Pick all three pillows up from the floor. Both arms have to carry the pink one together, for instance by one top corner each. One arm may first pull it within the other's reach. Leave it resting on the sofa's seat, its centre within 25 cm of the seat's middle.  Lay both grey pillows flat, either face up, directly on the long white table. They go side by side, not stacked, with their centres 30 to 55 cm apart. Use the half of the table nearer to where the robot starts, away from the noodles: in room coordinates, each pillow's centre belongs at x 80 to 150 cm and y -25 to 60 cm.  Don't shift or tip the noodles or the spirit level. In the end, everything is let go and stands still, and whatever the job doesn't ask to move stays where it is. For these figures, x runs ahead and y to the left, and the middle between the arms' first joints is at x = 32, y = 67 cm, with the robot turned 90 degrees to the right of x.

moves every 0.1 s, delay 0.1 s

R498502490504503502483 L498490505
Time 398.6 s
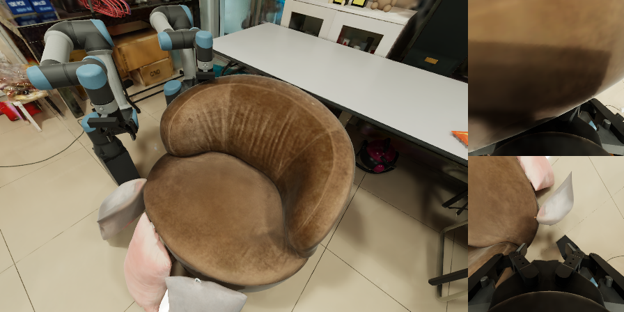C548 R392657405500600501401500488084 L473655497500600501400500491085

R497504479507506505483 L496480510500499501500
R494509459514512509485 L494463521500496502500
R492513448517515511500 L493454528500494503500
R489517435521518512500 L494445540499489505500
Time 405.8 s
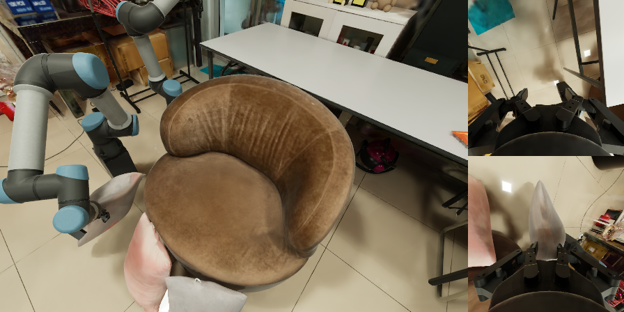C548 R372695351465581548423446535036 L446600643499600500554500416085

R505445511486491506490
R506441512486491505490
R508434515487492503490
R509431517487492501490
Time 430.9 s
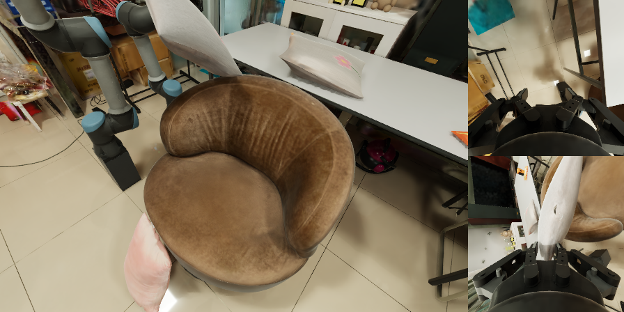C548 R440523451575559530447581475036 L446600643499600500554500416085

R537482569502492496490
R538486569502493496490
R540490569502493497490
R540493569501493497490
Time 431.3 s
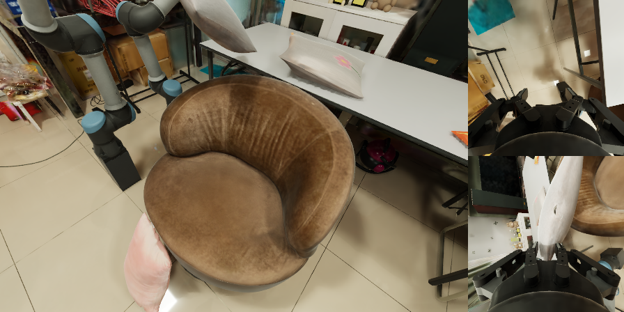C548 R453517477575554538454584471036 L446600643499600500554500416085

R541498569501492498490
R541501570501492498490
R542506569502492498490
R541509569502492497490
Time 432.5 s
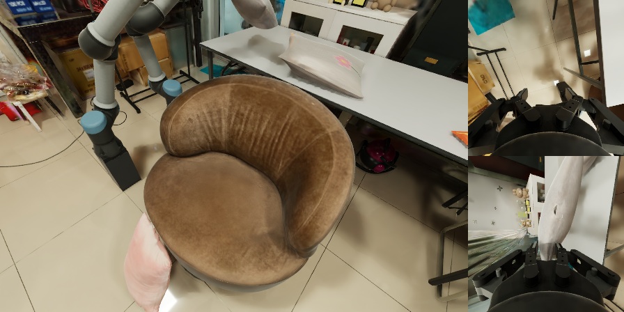C548 R495532547564542564473591467036 L446600643499600500554500416085

R525531538503495496490
R519535531504496494490
R510541519505498491490
R504541513505500489490
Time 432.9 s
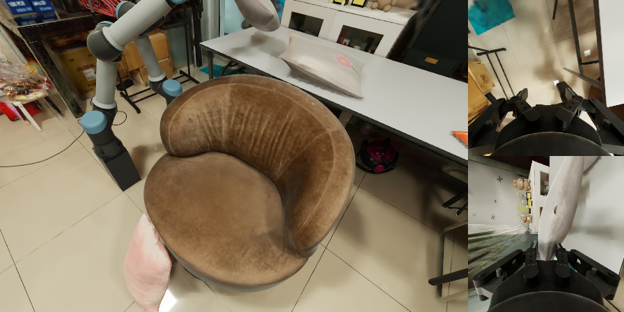C548 R502543556564536568480593470036 L446600643499600500554500416085

R500541507505501489490
R500537506504501490490
R500535506504500491490
R500535506503500491490
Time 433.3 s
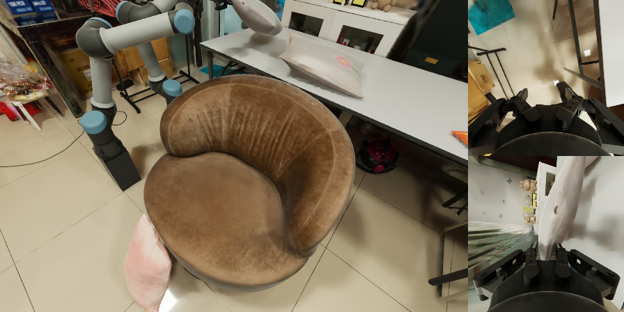C548 R502559558569522569493597476035 L446600643499600500554500416085

R499534505504501492490
R500532505503501493490
R500530505503501493490
R500530505503500493490
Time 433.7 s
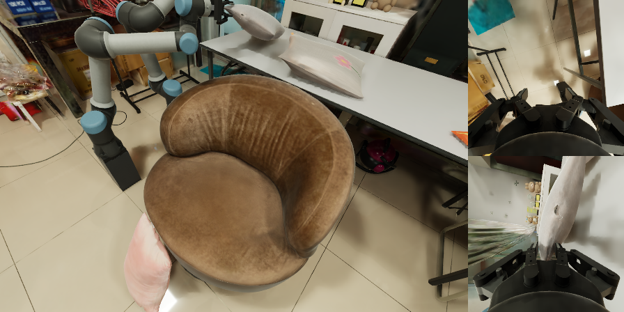C548 R502570560572513569502598480035 L446600643499600500554500416085

R500531505503500494490
R501531505503501494490
R501528505502501495490
R502526504503501495490
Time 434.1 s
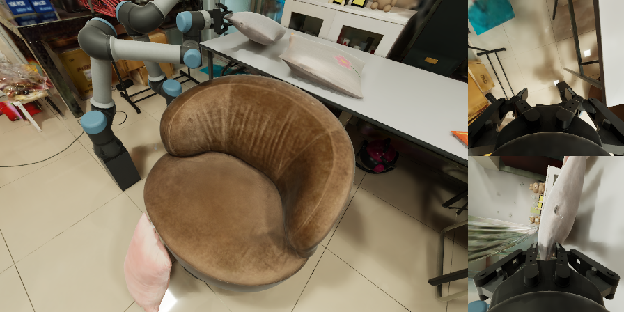C548 R503579561573505568509598483035 L446600643499600500554500416085

R501516503
R501509502
R501503502
R501502502
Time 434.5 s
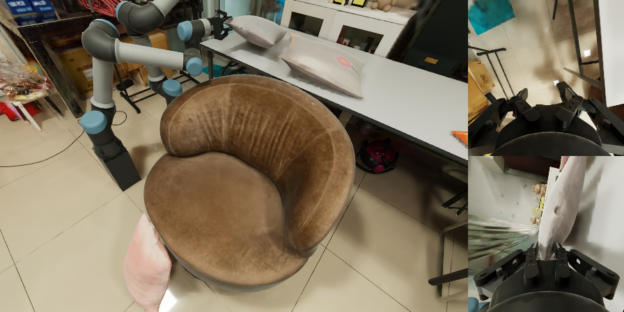C548 R503583561573502568511598485034 L446600643499600500554500416085

R500502502
hold
R500506500500500500540
R500510500500500500540
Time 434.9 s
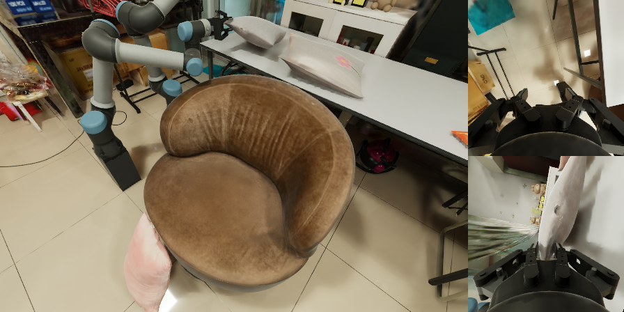C548 R503583561573502568511598485034 L446600643499600500554500416085

R500514500500500500540
R500515500500500500537
R498515494499500500525
R495514489499500501514
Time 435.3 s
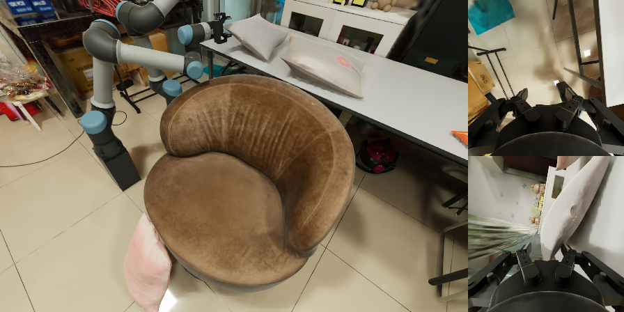C548 R502588560573502568512598484079 L446600643499600500554500416085

R489509480
R485504475
R481499469
R480496467
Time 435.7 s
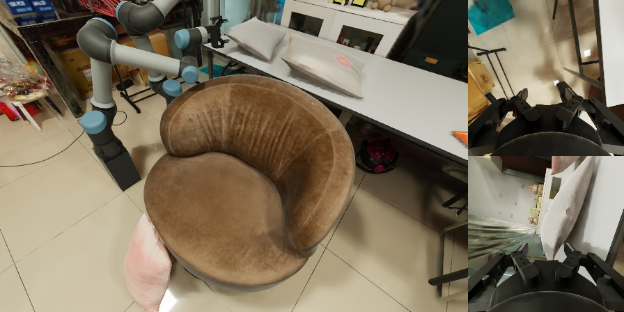C548 R497590552573503568511598484080 L446600643499600500554500416085

R477490462
R476487459
R484490472
R493496487
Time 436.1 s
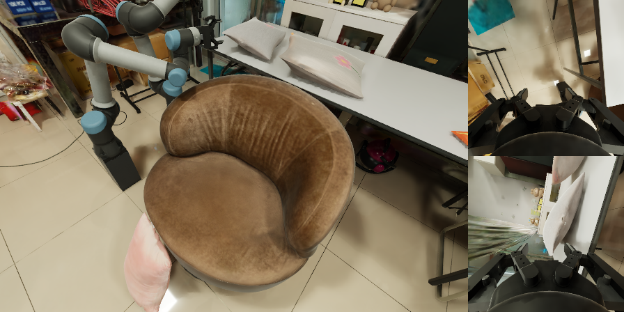C548 R490586540573503568511598484080 L446600643499600500554500416085

hold
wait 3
R506502490498502498505
R512504479496504496505
R523507461491508494500
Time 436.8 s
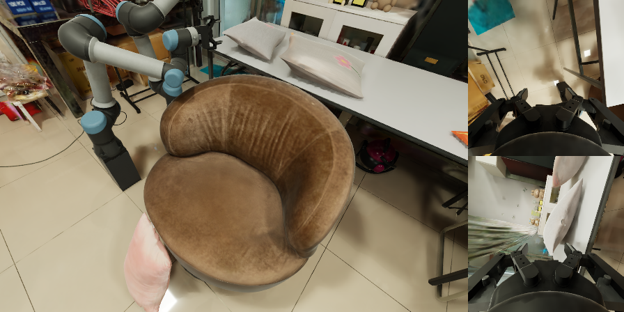C548 R492587535575503566514597480085 L446600643499600500554500416085

R529509451488510494500
R535511439485513495500
R536510433484514496500
R536511428483514498500
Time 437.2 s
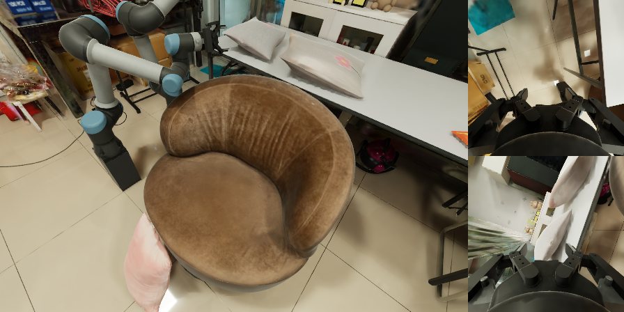C548 R502590517583508555515592463085 L446600643499600500554500416085

R534511427483514500500
R530514426484513503500
R528516426485513505500
R525521425487512509500
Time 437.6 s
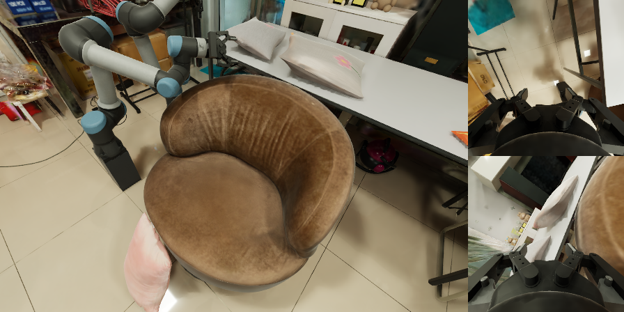C548 R513595491591519537506582444085 L446600643499600500554500416085

R523523426488512511500
R519528426491512514500
R516531427492511515500
R511536428495511517500
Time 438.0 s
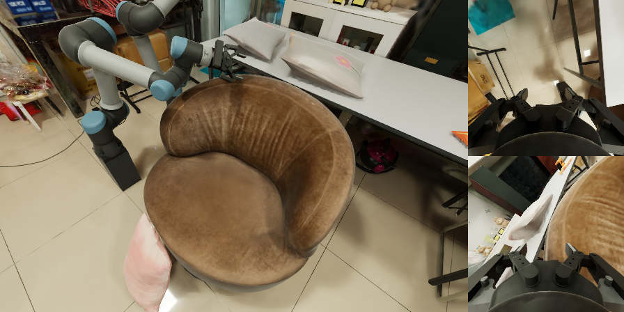C548 R520604465590538520484574434085 L446600643499600500554500416085

R509538428496511518500
R504540430498511519500
R502541429499511520500
R497541430500511520500
